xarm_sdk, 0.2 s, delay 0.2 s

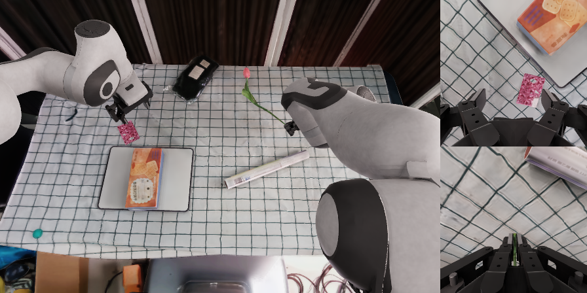R 645 -247 59, 27 31 -91, -74 68 1, 4. L 616 265 140, -2 1 -100, -74 68 2, 75. Camera 188 -27 865, 41 2 -91, 6 -100 0
right.set_servo_cartesian([645.5, -246.7, 59.2, 179.3, 24.4, -132.9])
right.set_gripper_position(40)
left.set_servo_cartesian([616.2, 264.9, 139.5, 178.8, -0.3, -132.6])
left.set_gripper_position(750)

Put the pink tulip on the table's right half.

right.set_servo_cartesian([650.0, -246.0, 26.7, 179.9, 25.0, -132.8])
right.set_gripper_position(0)
left.set_servo_cartesian([613.1, 322.2, 131.7, 179.9, 0.1, -145.0])
left.set_gripper_position(753)
